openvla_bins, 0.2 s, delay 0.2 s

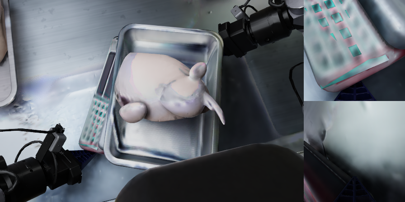R 154 -140 818, -74 19 65, 66 42 63, 0. L -153 137 739, 69 -25 68, 69 49 -53, 0. Camera 767, 0 -30 -95

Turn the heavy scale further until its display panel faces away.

132 133 126 119 127 135 0 125 121 130 129 126 128 0
